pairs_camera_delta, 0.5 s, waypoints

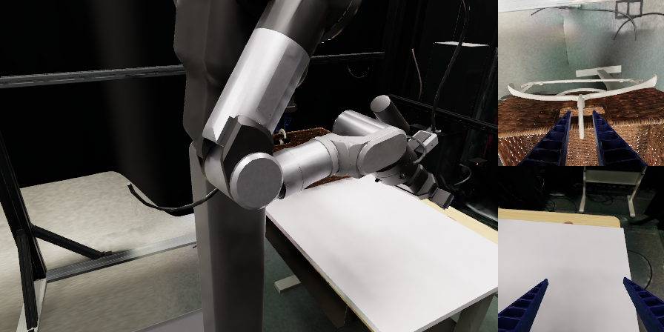R 399 70 772, 68 36 63, 53 35 -77, 103. L 134 -154 1400, -3 85 52, 94 -15 30, 31. Camera 594, 0 -90 -43

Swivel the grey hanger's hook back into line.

L: position x=+1 y=+0 z=-1 rotation rx=+0.0 ry=+0.0 rz=+0.0 grip=-31
